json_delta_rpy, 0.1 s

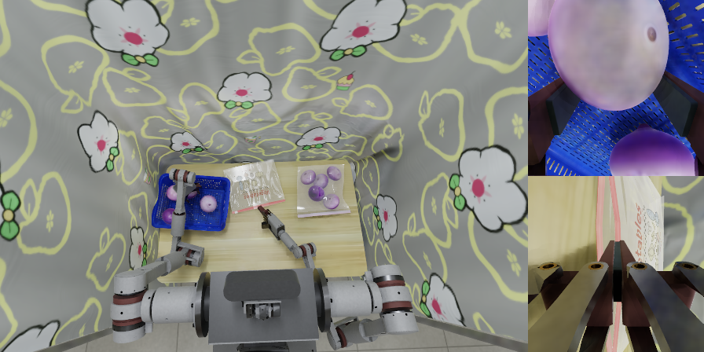R 383 -2 36, 72 46 -51, 54 9 84, 0. L 458 338 31, 0 0 -100, 65 -76 0, 58. Camera 63 -7 1347, 35 -1 -94, -3 -100 0

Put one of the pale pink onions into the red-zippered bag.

{"left": {"position": {"x": -1.2, "y": 0.3, "z": -0.9}, "rotation": {"roll": -0.1, "pitch": 0.1, "yaw": 0.1}, "grip": 0.60}}
